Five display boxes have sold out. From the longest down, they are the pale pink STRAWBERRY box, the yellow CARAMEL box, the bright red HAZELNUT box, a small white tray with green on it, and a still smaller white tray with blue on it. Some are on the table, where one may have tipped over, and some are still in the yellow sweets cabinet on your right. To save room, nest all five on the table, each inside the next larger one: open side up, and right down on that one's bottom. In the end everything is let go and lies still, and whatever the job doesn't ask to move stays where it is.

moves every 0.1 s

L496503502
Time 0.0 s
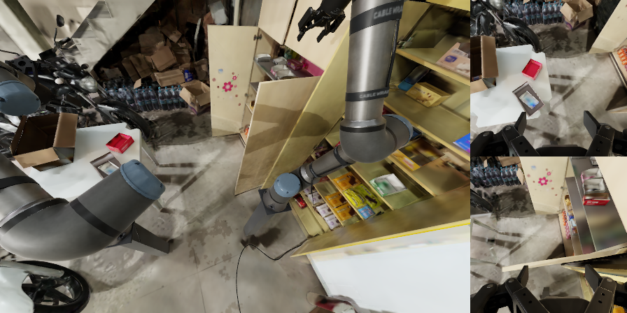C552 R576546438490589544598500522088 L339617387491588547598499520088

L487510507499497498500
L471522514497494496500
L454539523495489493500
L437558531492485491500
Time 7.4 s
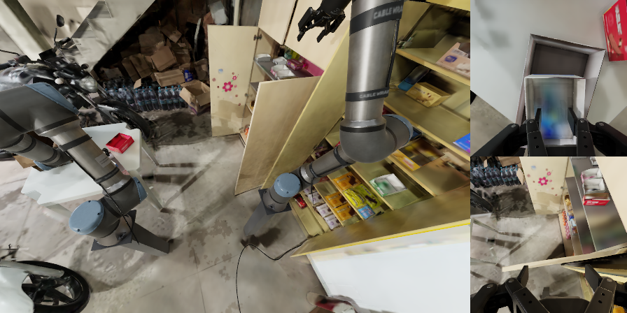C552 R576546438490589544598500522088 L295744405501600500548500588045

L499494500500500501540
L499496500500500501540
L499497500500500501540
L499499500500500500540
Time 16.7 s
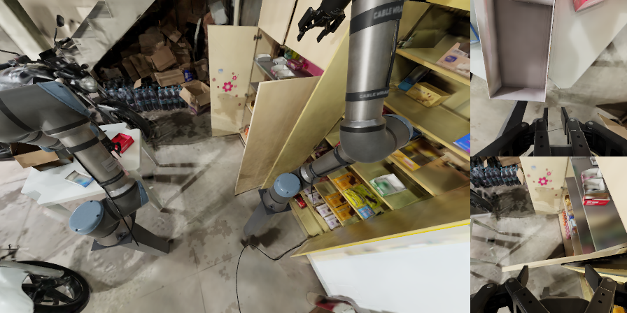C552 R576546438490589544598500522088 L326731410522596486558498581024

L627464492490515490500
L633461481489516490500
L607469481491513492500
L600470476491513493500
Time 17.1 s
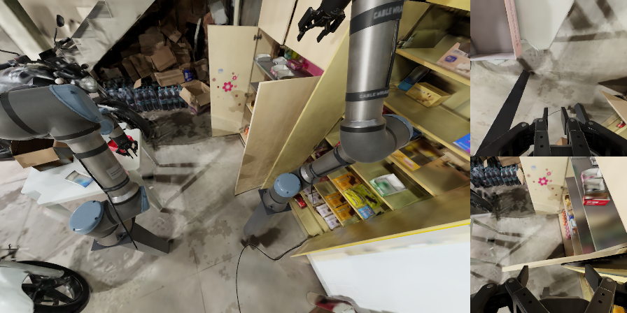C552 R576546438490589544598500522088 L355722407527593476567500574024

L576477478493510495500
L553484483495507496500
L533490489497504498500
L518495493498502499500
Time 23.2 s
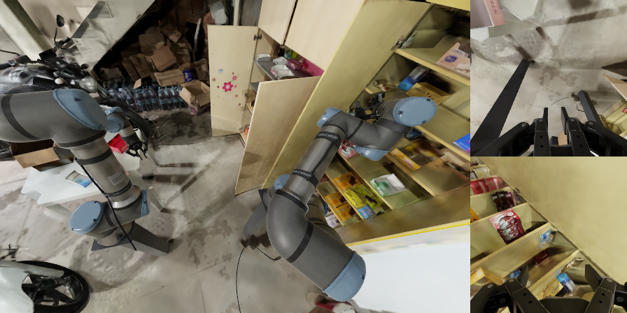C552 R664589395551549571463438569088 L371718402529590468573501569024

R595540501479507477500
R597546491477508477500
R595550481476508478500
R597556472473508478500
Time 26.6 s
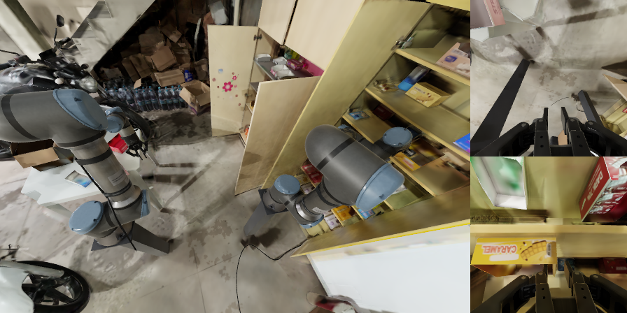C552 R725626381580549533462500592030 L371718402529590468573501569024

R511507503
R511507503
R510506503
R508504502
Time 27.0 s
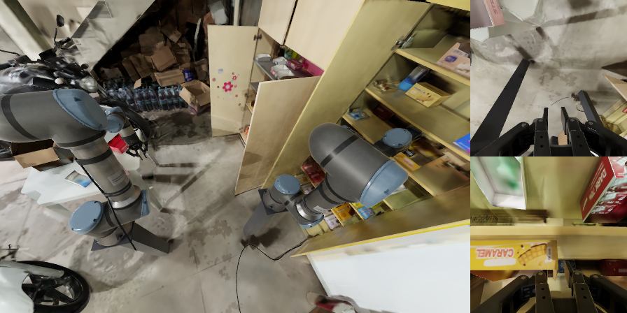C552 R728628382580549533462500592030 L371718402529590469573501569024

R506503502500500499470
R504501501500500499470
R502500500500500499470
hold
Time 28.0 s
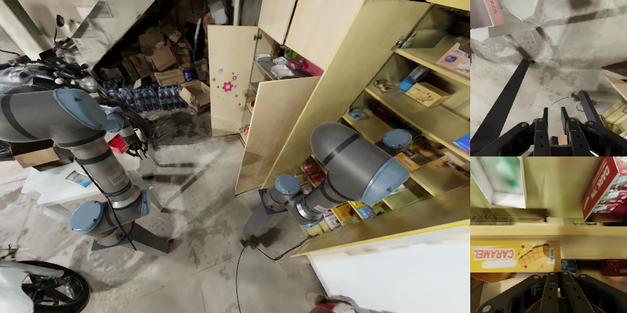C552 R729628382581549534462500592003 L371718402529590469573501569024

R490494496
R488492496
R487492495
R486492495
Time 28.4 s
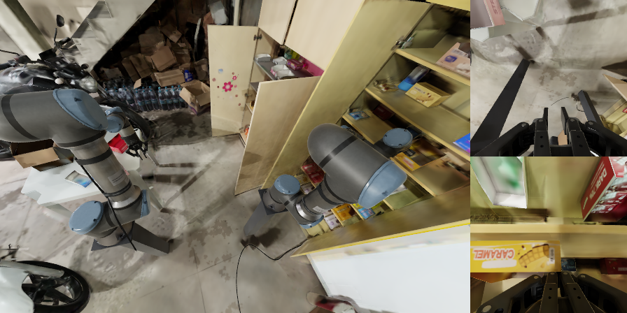C552 R727626381581549534461500592003 L371718402529590469573501569024

R489494497
R492496498
R495498499
R497499500
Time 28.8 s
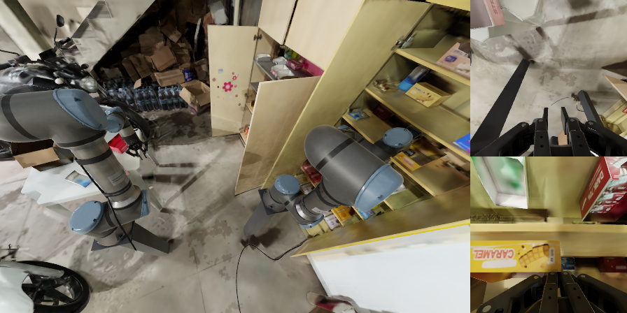C552 R725625380581549534461500592003 L371718402529590469573501569024

hold
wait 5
R500499501
R497498503500500501498
R493496506499500503498
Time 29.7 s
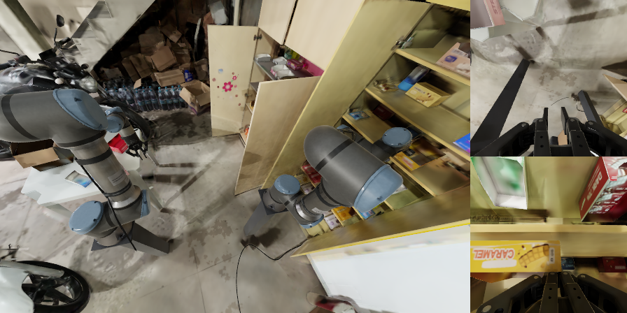C552 R724625381580549534461500592003 L371718402529590469573501569024

R488492509499500505498
R482488513498499507498
R476485515497499508498
R469482516497498510498
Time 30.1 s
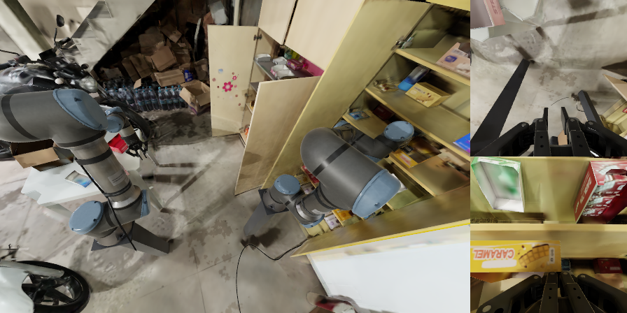C552 R720623383578554533461499592003 L371718402529590469573501569024

R462480516496498511498
R455478514495498512498
R448476510494498512498
R442475505493498512498
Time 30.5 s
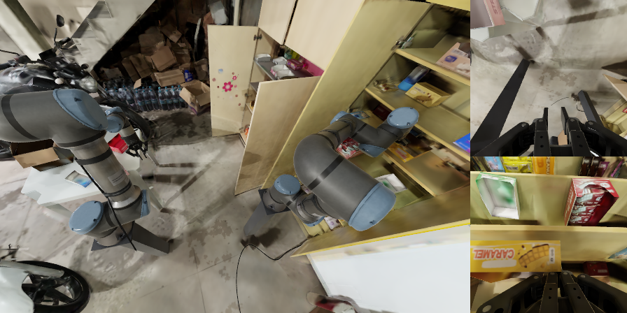C552 R710618387571562532460499591003 L371718402529590469573501569024

R437475499492498512498
R433475491491498512498
R431475484490498512498
R430476476489498511498
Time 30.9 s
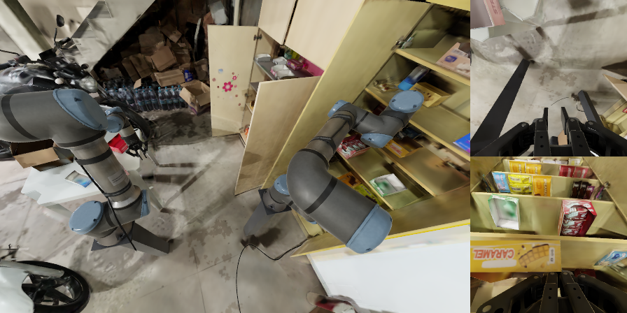C552 R694612386564572528458502591003 L371718402529590469573501569024

R431478468489498510498
R433480462489498509498
R436482456489498508498
R441485453489498507498
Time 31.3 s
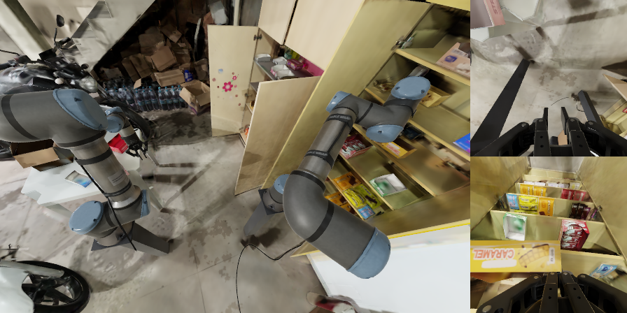C552 R678607378557579522456506590003 L371718402529590469573501569024

R447487451489498506498
R453489451490498505498
R460491454491499503498
R467493458492499502498
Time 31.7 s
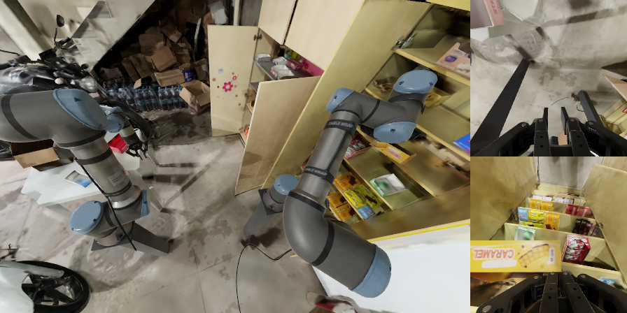C552 R667605368553583517454511588003 L371718402529590469573501569024

R475495465494499502498
R483497474496499501498
R489498483
R494498490
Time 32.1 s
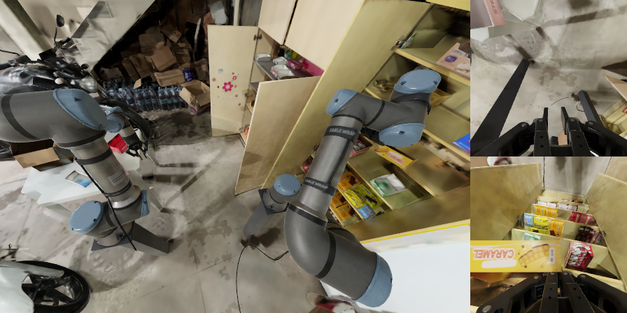C552 R661604360552584513454515587003 L371718402529590469573501569024

R497498495
R498499498
hold
hold
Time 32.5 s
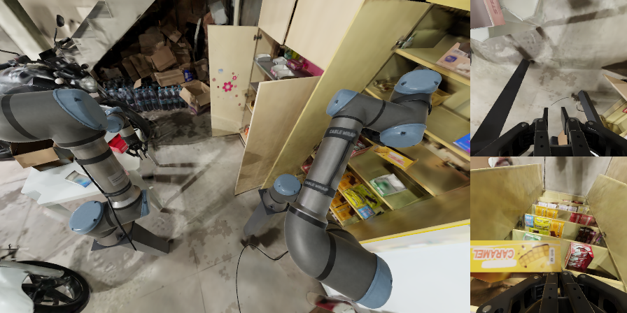C552 R660604359552584513453516587003 L371718402529590469573501569024

R498502504499498501498
R493509515498493503498
R483521531495484507498
R470536551492473511498
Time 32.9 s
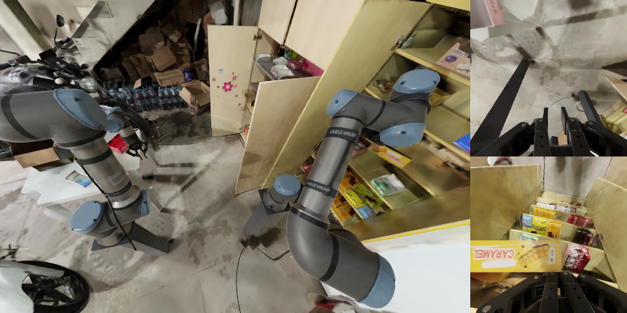C552 R659606362549586514448516584003 L371718402529590469573501569024

R453552568489462516498
R434565581487451520498
R413575587485441523498
R426560568488452519498
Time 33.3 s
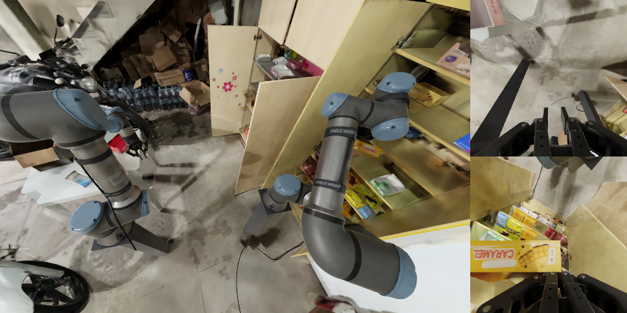C552 R645620380529594520419513557003 L371718402529590469573501569024

R410564564487446521498
R393566556487441523498
R411553542490452519498
R392558535489444523498
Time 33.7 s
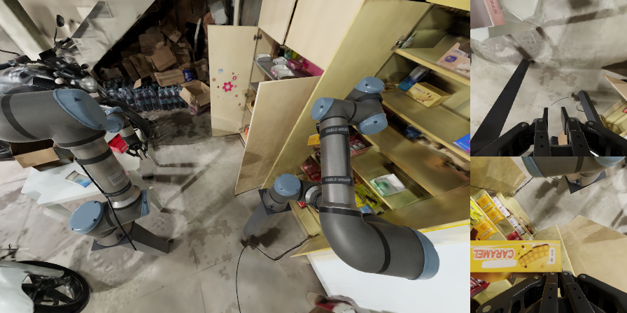C552 R625633393506598518402502520002 L371718402529590469573501569024

R377559523488439526498
R400547515490450521498
R386548503489444525498
R379546489489441528498
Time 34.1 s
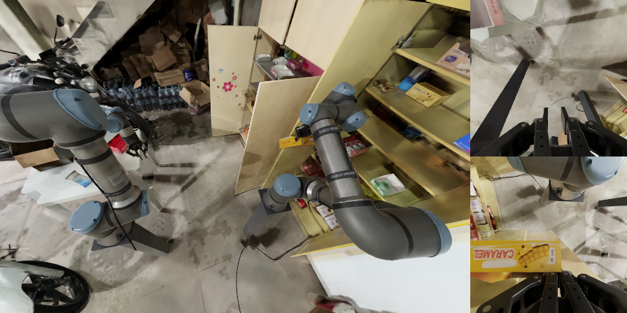C552 R596647399479598504406481471002 L371718402529590469573501569024

R403536487491453523498
R395535474491449527498
R395532462490448529498
R392530449489445533498
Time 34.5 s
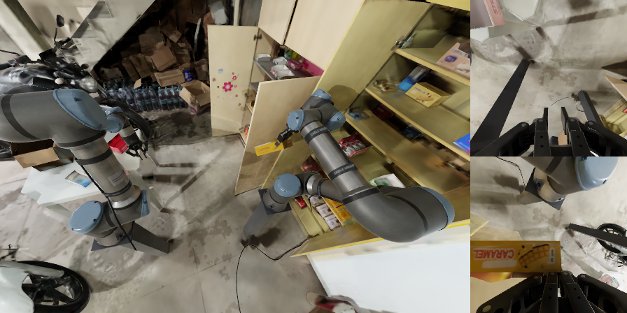C552 R570656394460590482434459437002 L371718402529590469573501569024

R396526439488445534498
R407520435488449534498
R421515435489456532498
R437510441490464528498
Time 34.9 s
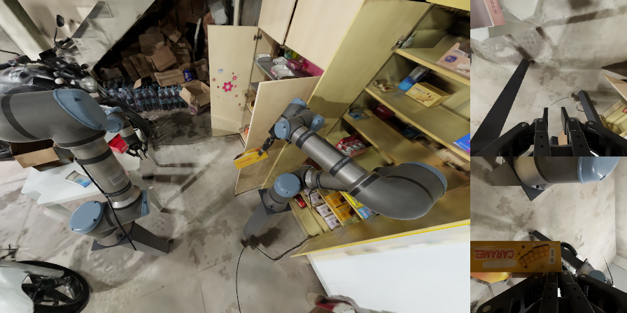C552 R547661380451574454480439423002 L371718402529590469573501569024

R453506450491472523498
R468504463494480517498
R480502476496487511498
R489502487498493506498
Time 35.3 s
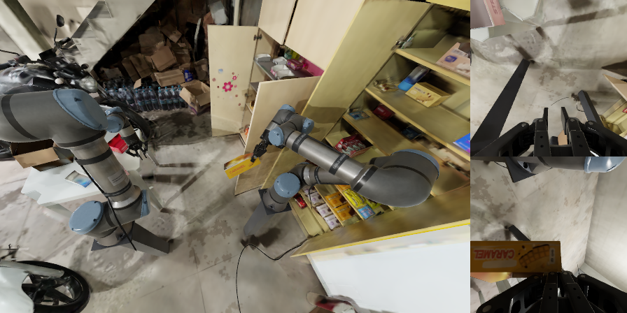C552 R538662370450563441505434425002 L371718402529590469573501569024

R494501493499496503498
R497501497
R498501499
hold
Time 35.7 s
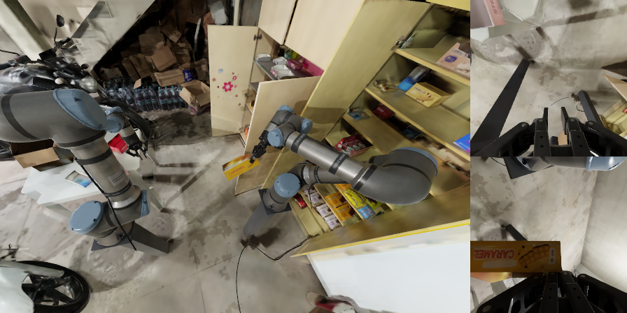C552 R537662369451562439508434426002 L371718402529590469573501569024

hold
L508498503501501499500
L531493509501503496500
L568485516503506492500
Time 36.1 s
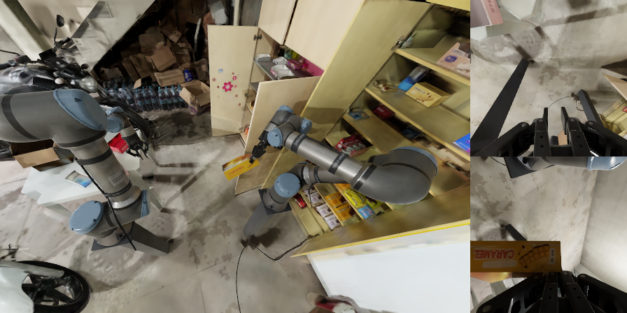C552 R536663369451562439508434426002 L374717403529590469573500568024

L611473521504509488500
L599476517503508489500
L631466512503510486500
L601474507502508489500
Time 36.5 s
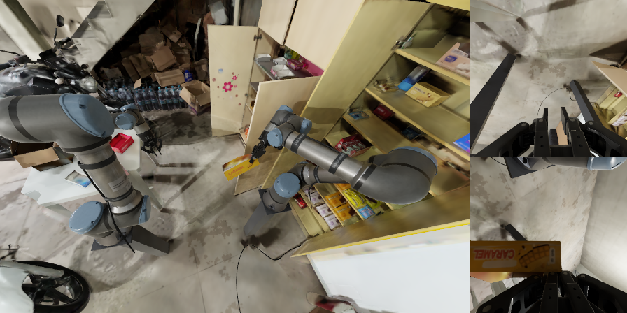C552 R536663369451562439508434426002 L395712407535588469577492563024

L635463497501510486500
L605470495501508489500
L640458480499511485500
L609466481499509488500
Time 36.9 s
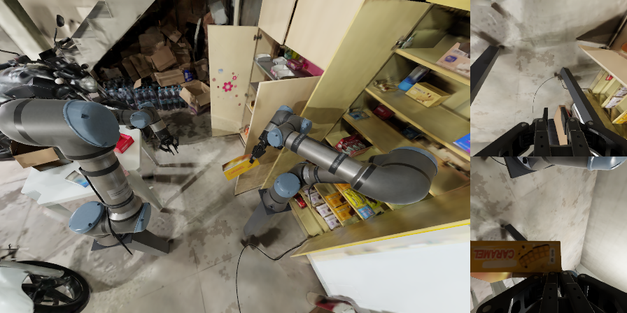C552 R536663369451562439508434426002 L428703406542584466581482556024

L640454463497512484500
L607464468497509488500
L631452449496512485500
L599463458496509489500
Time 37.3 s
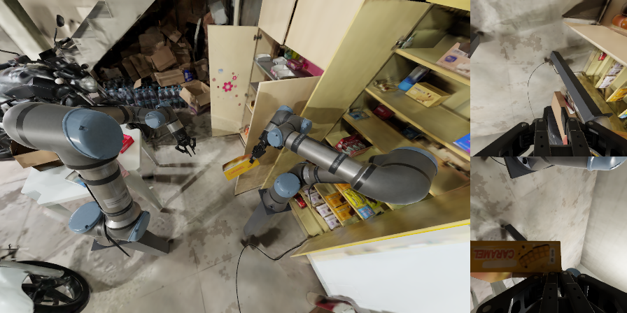C552 R536663369451562439508434426002 L453695399548579461583475551024

L615454440495511487500
L586464452496508490500
L594458439494509489500
L588458436494509490500
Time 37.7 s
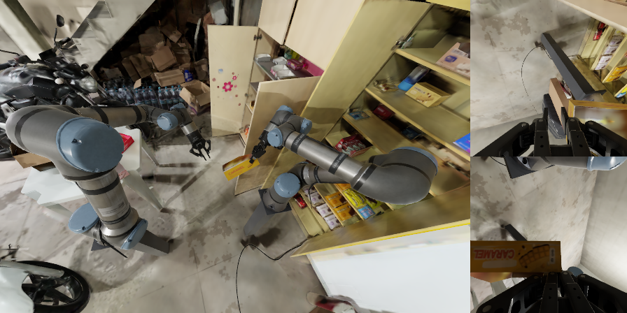C552 R536663369451562439508434426002 L481684385552571453584468544024

L575463442494508491500
L554473457496506494500
L533483473497504496500
L518490485499502498500
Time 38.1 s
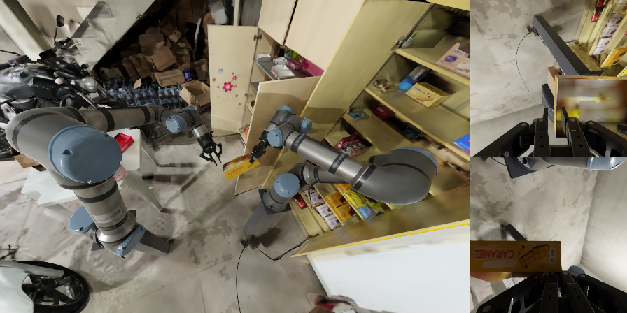C552 R536662369451562439508434426002 L495677373553566447584465541024

L509495493
L504497497
L502498499
hold
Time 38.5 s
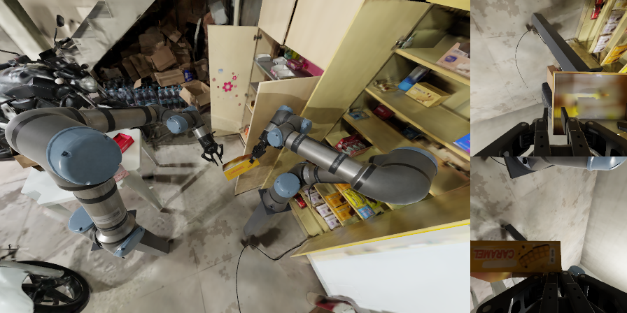C552 R536662369451562439508434426002 L497677372553566447584465540024

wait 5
L501504498
L503506496501502500500
L504508495
L505510493
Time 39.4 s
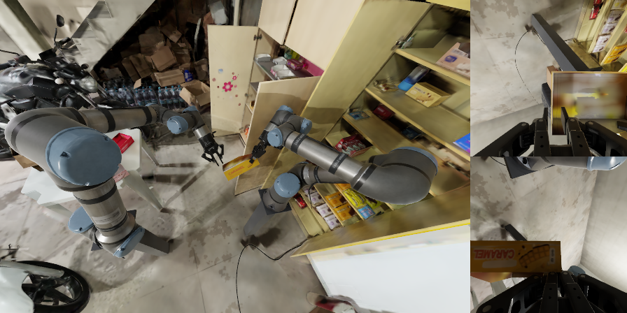C552 R536662369451562439508434426002 L498677372553566447584464540024

L505511493501502500500
L505511493
L505510493501502501500
L505510493
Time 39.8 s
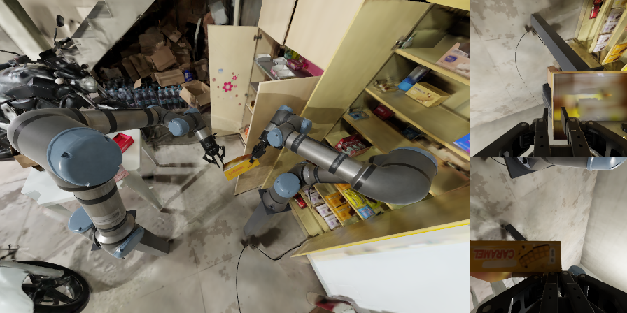C552 R536662369451562439508434426002 L499678371553567447585463538024

L504509494
L504509494
L503508495
L503508495
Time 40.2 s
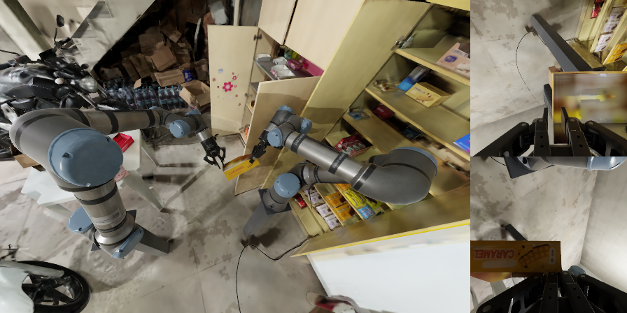C552 R536662369451562439508434426002 L500680369552567447585463537024

L503507495
L502507496
L502506496
L502506496
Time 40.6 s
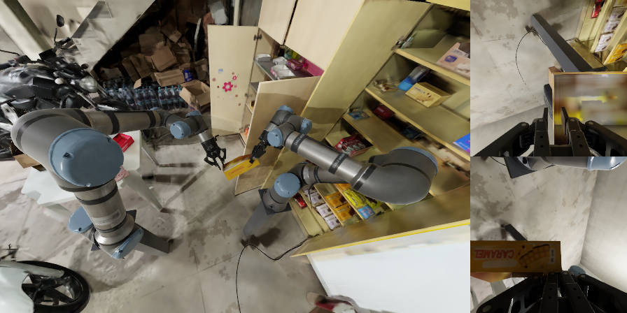C552 R536662369451562439508434426002 L501681369552567447585463537024

L502506496
L502505496
L502505496
L502505496
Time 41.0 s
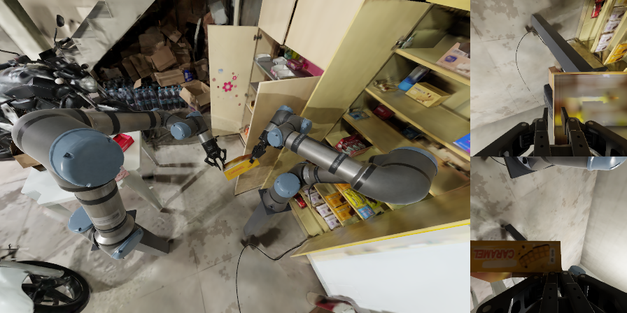C552 R536662369451562439508434426002 L501682368552567447585463537024

L502505496
L502506496
L502506496
L502506496
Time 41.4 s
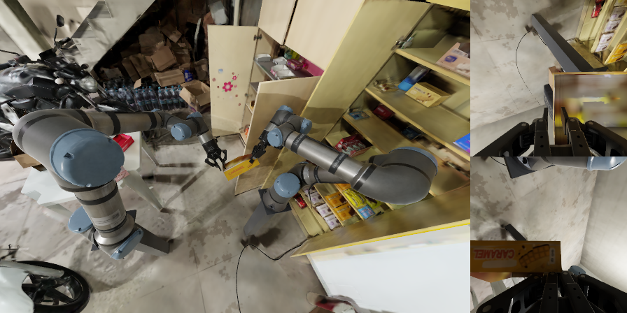C552 R536662369451562439508434426002 L502682368552567447585463537024

L502505497
L501504497499500500476
L501503498499500500476
L500503498499500500476
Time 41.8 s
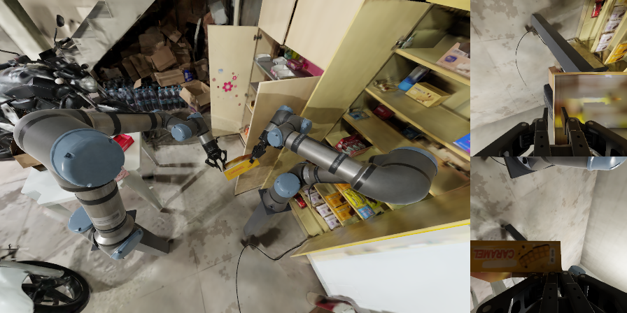C552 R536662369451562439508434426002 L502683367552567447585463537019

L500503498
L500502499499500500486
L500502499
hold
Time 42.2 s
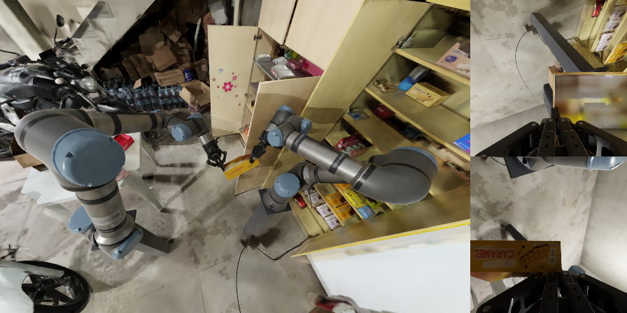C552 R536662369451562439508434426002 L502683367552567447585464537002

hold
hold
hold
R501500500500500500528
R501500500500500500528
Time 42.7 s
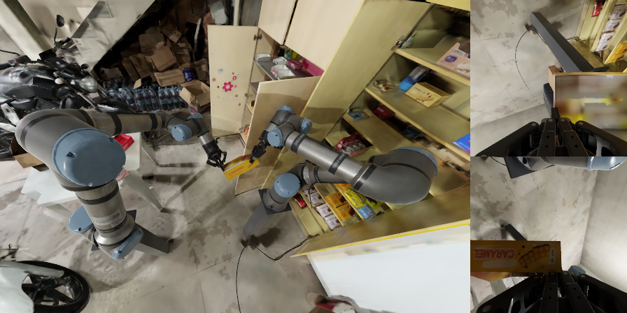C552 R536662369451562439508434426002 L502683367552567447585464537002

R501500500500500500528
R501500500500500500528
R500500500500501500518
hold
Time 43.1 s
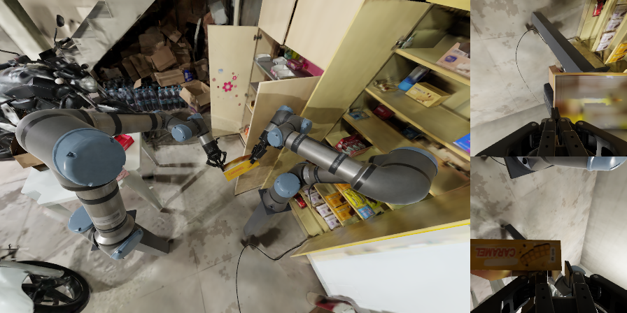C552 R537662369451562439508434426030 L502684367552567446585464537002

R502496503
R504494506
R506491509
R507488511
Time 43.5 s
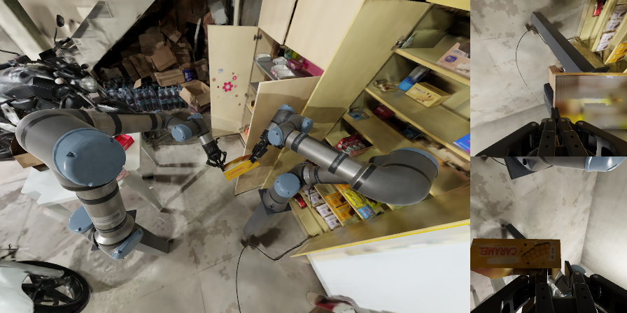C552 R537661370450562440507434426030 L502684367552567446585464537002

R508487512
R508487512
R508487512
R508487513
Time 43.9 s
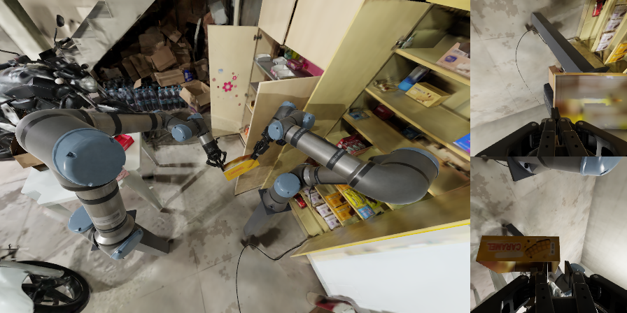C552 R539658373450562440507434426030 L502684367552567446585464537002

R508487513
R508487513
R508487513
R508487513
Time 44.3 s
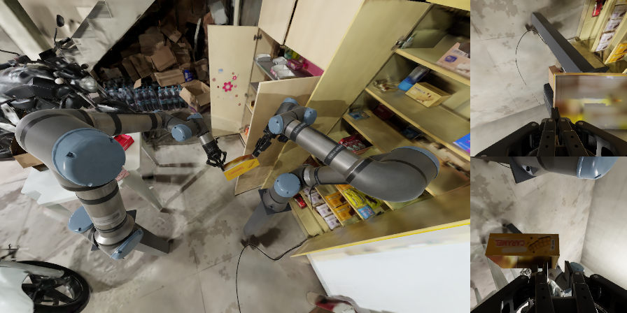C552 R541655376450562440507434426030 L502683367552567447585464537002

R506490510
R504493507
R502496504
R501497502
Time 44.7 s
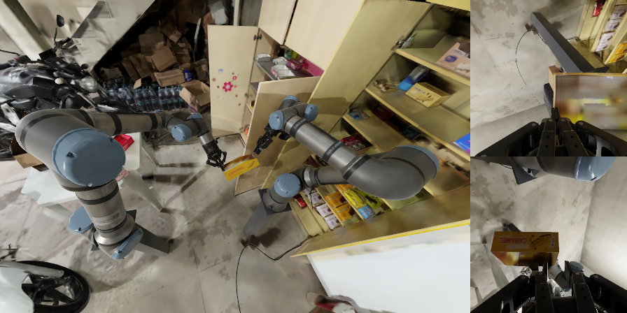C552 R543653378450562440507434426030 L502683367552567447585464537002

hold
hold
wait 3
L496502505500499501498
L485508518501495503498
